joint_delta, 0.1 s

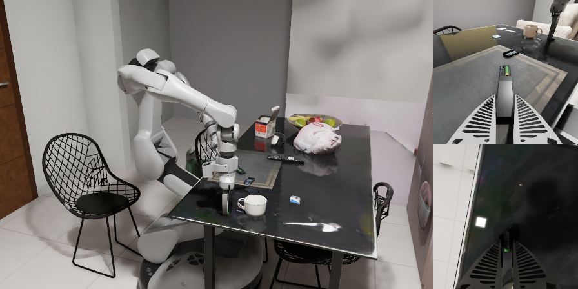R joints 22 -43 -135 -69 -58 64 6, 516 -346 19, -1 0 -100, -23 97 0, 21. L joints 141 66 -13 -137 -44 17 -3, 375 139 20, 61 -55 -57, -67 -75 0, 35. Camera 962 -1668 813, -32 88 -34, 94 34 0

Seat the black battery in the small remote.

R508508486501500491490501 L500500500500500500500493
